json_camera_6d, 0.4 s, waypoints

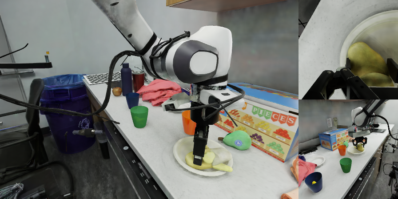R 147 167 450, -3 96 27, 39 -23 89, 62. Camera 357, -1 -93 -37
{"arm": {"position": [0.147, 0.167, 0.450], "rotation": [-0.921, -0.130, 0.367, 0.388, -0.235, 0.891], "gripper": 0.062}}

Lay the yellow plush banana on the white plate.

{"arm": {"position": [0.150, 0.139, 0.442], "rotation": [-0.926, -0.129, 0.355, 0.377, -0.256, 0.890], "gripper": 0.077}}
